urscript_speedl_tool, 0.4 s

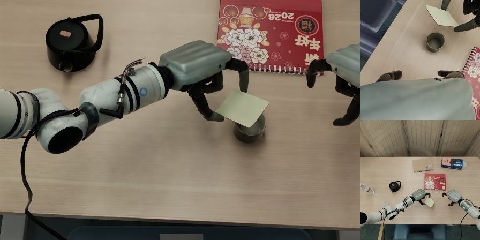R 245 726 368, -43 88 -19, -44 -2 90, 67, tips -15 80 134, -24 137 147, -29 68 88, -42 76 75, -56 79 64. L 92 747 377, 59 74 -33, 63 -16 76, 53, tips -13 85 129, 2 130 148, 13 72 90, 29 79 81, 45 83 69. Camera 847, 1 91 42, 100 -1 0

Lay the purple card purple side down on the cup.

speedl(in_tool([-0.047, -0.017, 0.005, 0.10, -0.40, -0.15]), a=5) # right
rq_move(71) # right
set_thumb([0.000, 0.000, 0.000]) # right
set_index([0.000, 0.000, 0.000]) # right
set_middle([0.000, 0.000, 0.000]) # right
set_ring([0.000, 0.000, 0.000]) # right
set_little([0.000, 0.000, 0.000]) # right
speedl(in_tool([0.004, 0.033, 0.046, 0.41, 0.66, 0.40]), a=5) # left
rq_move(161) # left
set_thumb([0.000, 0.000, 0.000]) # left
set_index([0.000, 0.000, 0.000]) # left
set_middle([0.000, 0.000, 0.000]) # left
set_ring([0.000, 0.000, 0.000]) # left
set_little([0.000, 0.000, 0.000]) # left
